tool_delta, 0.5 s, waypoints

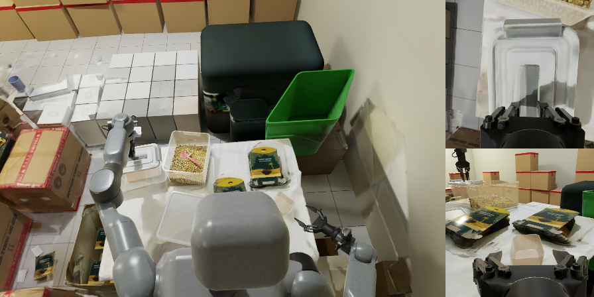R 348 1255 436, -67 30 68, 71 0 70, 88. L -494 1191 721, -10 99 5, 21 7 -98, 30. Camera 1346, -2 84 54, 100 2 0

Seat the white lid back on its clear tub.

R500500500500500500501 L501500514500500500515
